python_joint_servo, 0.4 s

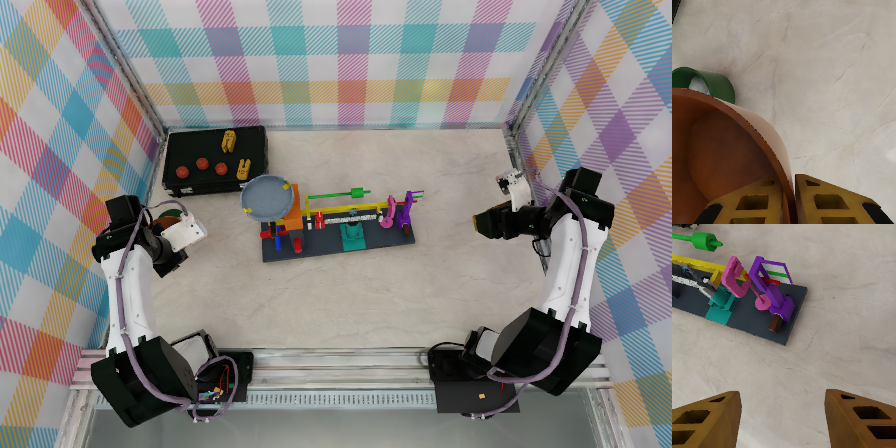R joints -28 71 70 -72 -45 -47, 268 -314 238, 52 52 -68, 50 -83 -26, 43. L joints 24 62 53 -58 10 74, 234 378 152, 41 0 -91, -72 -61 -32, 5. Camera -163 1 960, 50 1 -87, -1 -100 -1
right.servo_j([-0.496, 1.248, 1.221, -1.254, -0.789, -0.813])
right.gripper.move(0.043)
left.servo_j([0.412, 1.086, 0.932, -1.015, 0.168, 1.292])
left.gripper.move(0.005)

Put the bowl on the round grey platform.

right.servo_j([-0.204, 1.178, 1.155, -1.031, -0.545, -0.400])
left.servo_j([0.235, 1.085, 1.133, -1.200, 0.103, 1.146])
left.gripper.move(0.000)
